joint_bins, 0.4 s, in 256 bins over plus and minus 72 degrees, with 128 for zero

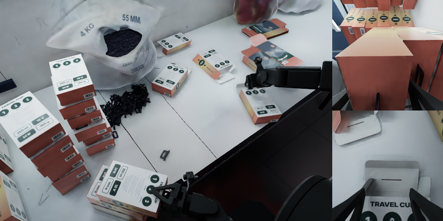R joints -39 47 62 -74 -84 -44 24, 513 -425 76, 53 -23 -82, -42 -91 -2, 63. L joints -21 -4 -8 99 -89 13 -48, 309 281 133, 78 62 0, -1 0 -100, 67. Camera 77 399 832, 54 -37 -75, -58 -82 -1

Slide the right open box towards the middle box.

131 123 128 138 127 134 122 127 121 130 124 130 123 132 125 174
